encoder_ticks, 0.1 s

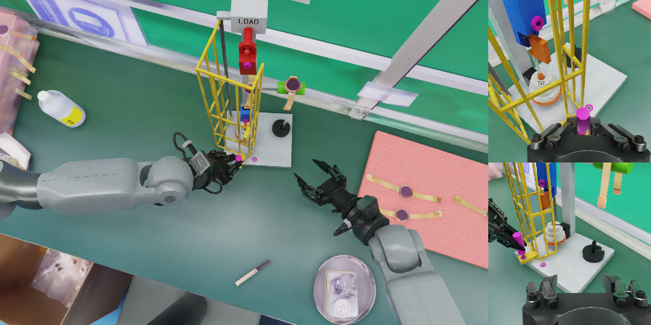R joints -3 15 -60 92 63 0 -26, 530 -237 116, 50 65 -57, 79 -61 0, 64. L joints 8 -61 53 -96 -83 37 -38, 516 -60 66, 51 -39 -77, -60 -80 0, 17. Camera 295 -137 997, 23 7 -97, 28 -96 0
2009,2213,1366,3097,2762,2042,1747,64,2134,1357,2651,957,1102,2473,1613,17

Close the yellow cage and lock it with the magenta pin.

2009,2213,1366,3097,2762,2042,1747,65,2099,1330,2690,982,1057,2442,1587,0
